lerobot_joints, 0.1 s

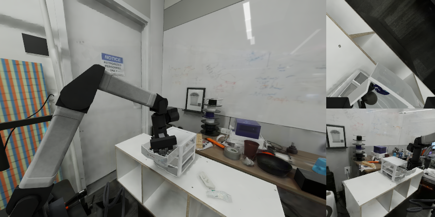R joints -15 115 94 -63 9 117, 414 -95 135, 5 -17 -98, -74 65 -15, 25. Camera 49 -395 444, 75 63 -19, 64 -77 2
{"j1.pos": -14.8, "j2.pos": 115.5, "j3.pos": 93.5, "j4.pos": -63.0, "j5.pos": 8.5, "j6.pos": 116.6, "grip.pos": 34}

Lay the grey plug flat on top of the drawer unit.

{"j1.pos": -14.9, "j2.pos": 107.9, "j3.pos": 92.8, "j4.pos": -62.7, "j5.pos": 8.4, "j6.pos": 116.5, "grip.pos": 19}
